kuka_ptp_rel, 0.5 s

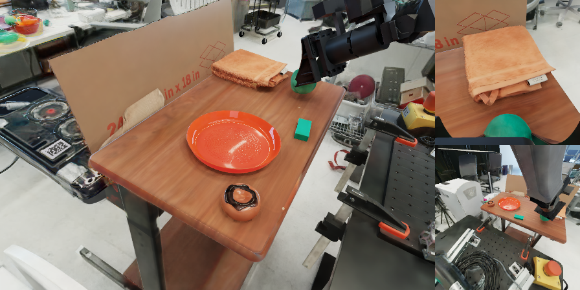R joints -15 125 80 9 1 1, 536 -142 50, 77 -22 -60, -28 -96 0, 54. Camera 382 508 351, 39 -66 -64, -82 -56 7

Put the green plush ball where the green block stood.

PTP_REL {A1 0.09, A2 0.44, A3 -0.51, A4 0.85, A5 0.42, A6 0.06}
GRIP(51.0)
